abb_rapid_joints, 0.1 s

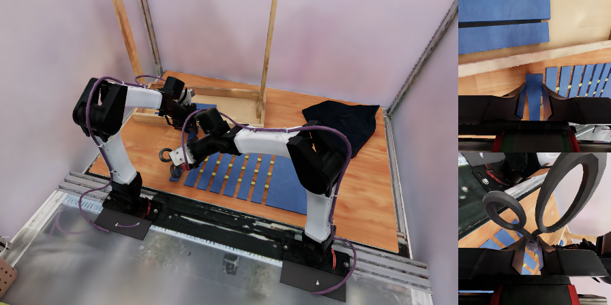R joints 65 104 72 -8 -35 -79, 150 174 134, -26 81 -52, 45 58 68, 26. L joints -6 93 53 -17 12 -14, 356 222 46, 51 -26 -82, 0 -95 30, 36. Camera -325 -133 810, 61 18 -77, 28 -96 0
T_ROB_R: MoveAbsJ [65.0,104.1,71.9,-7.9,-35.3,-79.2], vmax, fine, tool0;
T_ROB_R: g_MoveTo 25.7;
T_ROB_L: MoveAbsJ [-6.2,93.0,53.1,-16.6,11.9,-14.1], vmax, fine, tool0;
T_ROB_L: g_MoveTo 35.5;

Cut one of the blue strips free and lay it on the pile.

T_ROB_R: MoveAbsJ [64.4,104.1,72.8,-8.8,-36.1,-80.4], vmax, fine, tool0;
T_ROB_R: g_MoveTo 0.0;
T_ROB_L: MoveAbsJ [-6.2,93.1,53.1,-17.0,11.8,-14.1], vmax, fine, tool0;
T_ROB_L: g_MoveTo 19.5;
